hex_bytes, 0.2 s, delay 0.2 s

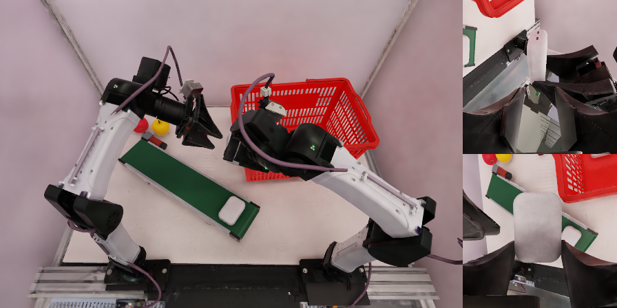R 8 528 358, -30 66 69, 89 45 -4, 60. L -55 498 396, 87 50 2, 50 -87 0, 42. Camera 872, -2 83 56, 100 2 0

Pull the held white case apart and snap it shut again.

7FB8058037F37F77FDCA18077F68147FC7EA7E783B
